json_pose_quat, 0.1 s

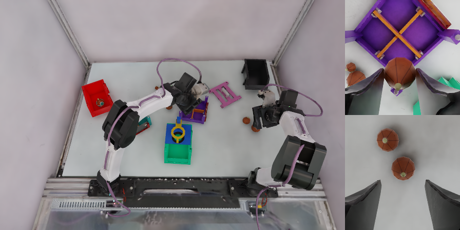R 290 -376 86, 51 14 -85, 26 -96 0, 63. L 370 -34 90, 34 -42 -84, -83 -55 -7, 43. Camera -174 13 968, 50 3 -87, 1 -100 -3
{"right": {"position": [0.290, -0.376, 0.086], "rotation": [0.036, -0.952, -0.128, -0.274], "gripper": 0.063}, "left": {"position": [0.370, -0.034, 0.090], "rotation": [0.106, 0.840, -0.463, 0.263], "gripper": 0.043}}

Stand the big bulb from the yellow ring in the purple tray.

{"right": {"position": [0.290, -0.377, 0.086]}, "left": {"position": [0.379, -0.036, 0.076], "rotation": [0.116, 0.836, -0.464, 0.269], "gripper": 0.000}}
